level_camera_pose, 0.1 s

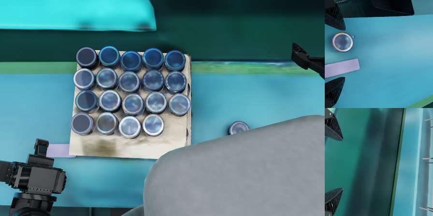R 402 774 352, -23 57 79, 96 0 29, 92. L -347 816 2, -45 89 11, 20 -2 98, 92. Camera 948, 0 98 19, 100 0 0
R600693338477557579596500529092 L413704251455589511520498598092

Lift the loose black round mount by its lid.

L419708243463593501502500600092
